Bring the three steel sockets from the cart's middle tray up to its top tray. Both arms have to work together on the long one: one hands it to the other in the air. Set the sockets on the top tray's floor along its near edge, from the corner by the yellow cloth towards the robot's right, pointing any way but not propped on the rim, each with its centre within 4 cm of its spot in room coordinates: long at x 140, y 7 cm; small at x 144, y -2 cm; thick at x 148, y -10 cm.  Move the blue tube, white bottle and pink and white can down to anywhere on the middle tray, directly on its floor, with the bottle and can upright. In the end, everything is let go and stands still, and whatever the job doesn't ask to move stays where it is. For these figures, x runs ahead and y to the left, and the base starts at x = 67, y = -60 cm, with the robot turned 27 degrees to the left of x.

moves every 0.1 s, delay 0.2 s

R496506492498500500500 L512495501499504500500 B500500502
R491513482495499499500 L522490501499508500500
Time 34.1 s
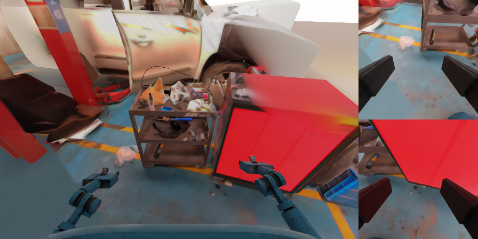C539 R605697381501569573600502497073e610655250 L399706367501567575600499500072e393658235 E500539

R484521470491498499500e513499489 L537482502499513499500
R480527462489498499500e517499487 L549477502497517499500
R482529459489497498488 L551475503498519500500
R479529458488496499488 L551474503498519500500
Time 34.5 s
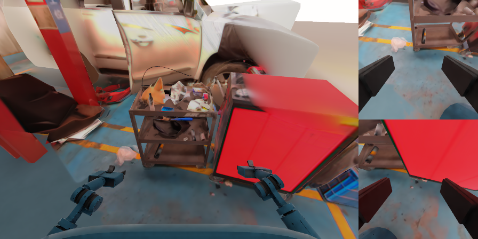C539 R600703372501575566600502497073e612655248 L413700367513568572599497484072e388657239 E500539

R481526462489497499492e510499491 L550473501498519499500
R483522466491497499495e514498494 L550472501499519499500
R490517475493497499500 L549472498498520499495
R493512483495498500500 L548470497498520499495
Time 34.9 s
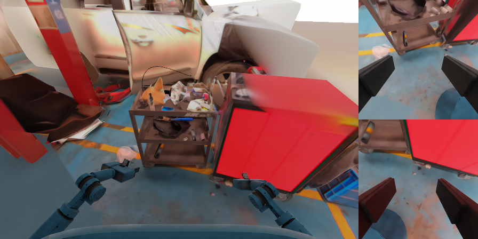C539 R593713357499584554600501501060e614655244 L434690368533569564591496459072e381655251 E500539

R496505491 L546468495500519499500
R498502497e511497502 L546467493500520499500
R499501498e513497503 L544466490500520499500e495478543
R501501498 L542464489500520498500
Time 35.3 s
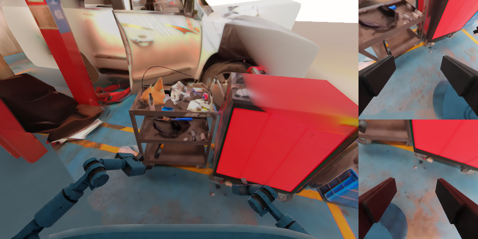C539 R590718350498588547600501503058e616655243 L459676365554569547571493430069e378648270 E500539

R500501498 L540464485501520499500
R500501498 L539463484502519499500
L538462481502518498500
L536461480502518498500
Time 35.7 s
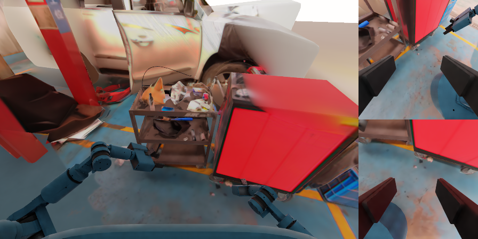C539 R590718349498588547600501503058e619654243 L479660358568568529545493411069e378638287 E500539

Re508498502 L535461477503518498500
Re508498503 L534461476504517497500
L530464477503516497500
L526467478503514498500
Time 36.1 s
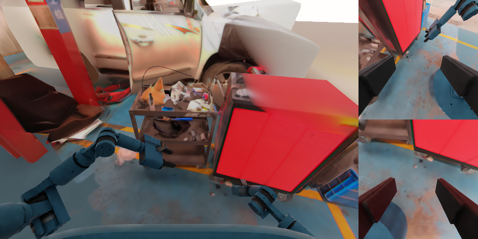C539 R590719349498589546600500503058e620654244 L496643348576564511517496402069e384629300 E500539

L518476485502510499500
L511484490501506500500
L504493496
Le504502499
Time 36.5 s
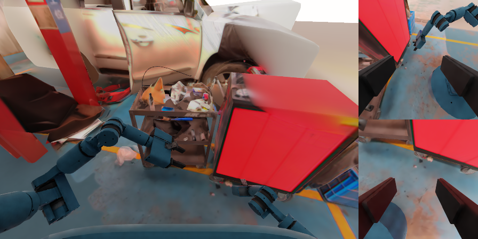C539 R590719349498589547600500504058e620654244 L506631340579561498498500400069e391623307 E500539

L498501500e502503498
hold
L498501501
L498501500
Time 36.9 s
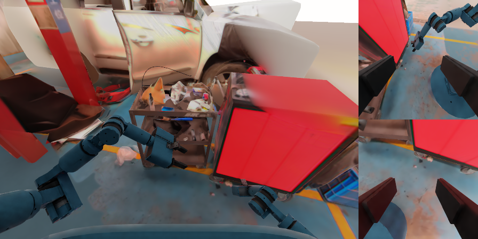C539 R590719349498589547600500504058e620653244 L507630338579561497496500400069e392623308 E500539

hold
B504503500
B508506500
B512508500
B515510500
B516511500
B516511500
B516511500
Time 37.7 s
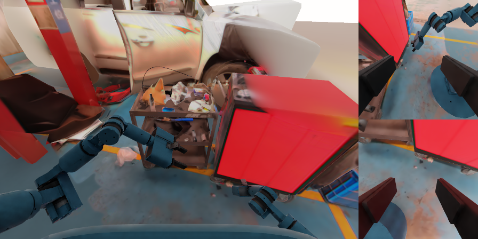C540 R588721350498589547600500503058e618656244 L506632339579561497496500400069e391625309 E500539

B516511500
B516510500
B516510500
B516510500
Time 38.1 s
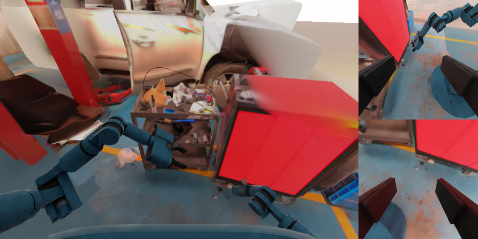C540 R585720350499589547600500502058e614654245 L502630341579561496495500400069e387623312 E500539

B516511500
B516511500
B516511500
B516511500
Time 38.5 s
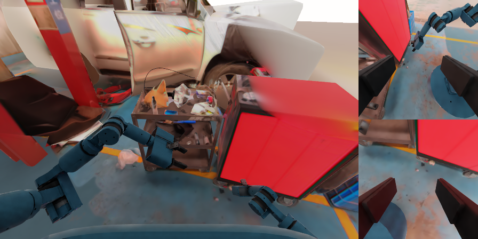C540 R587719346499589547600500503058e616653241 L504629336579561496495500400069e389622307 E500539

B516511500
B516511500
B516511500
B516511500
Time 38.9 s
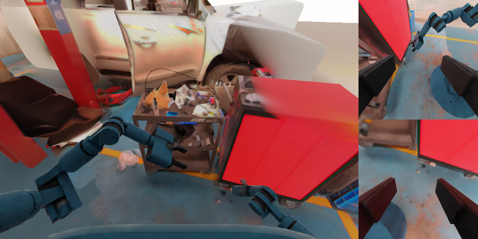C540 R588722355499589547600500503058e618657250 L505633345579561496495500400069e390626315 E500539

B516510500
B515510500
B515510500
B515511500
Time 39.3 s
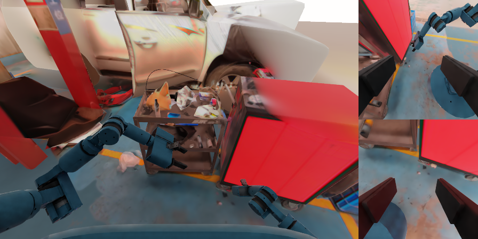C540 R590719352498589547600500504058e620654247 L507630341579561497496500400069e392623310 E500539

B516511500
B516511500
B516511500
B516511500
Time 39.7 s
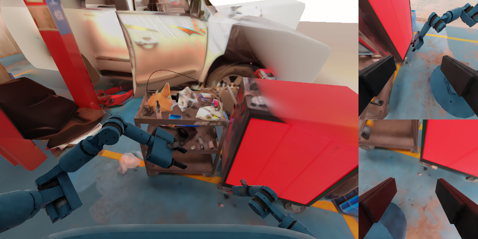C540 R588720352498588547600500504058e619654247 L506631342579561497496500400069e391624311 E500539

B516511500
B516511500
B516510500
B516510500
